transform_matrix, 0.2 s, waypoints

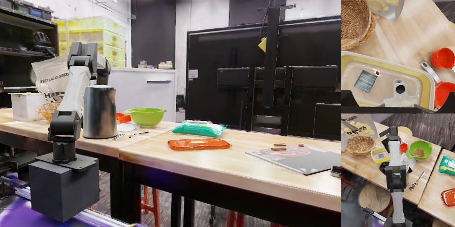R 478 295 101, 38 50 -78, 86 -50 10, 49. Camera -469 -600 252, 88 45 -14, 46 -89 2
matrix: 0.336 0.861 0.382 0.478 0.709 -0.498 0.500 0.295 0.620 0.103 -0.777 0.101; gripper: 0.049

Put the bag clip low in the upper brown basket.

matrix: 0.326 0.862 0.389 0.484 0.702 -0.496 0.512 0.296 0.634 0.106 -0.766 0.100
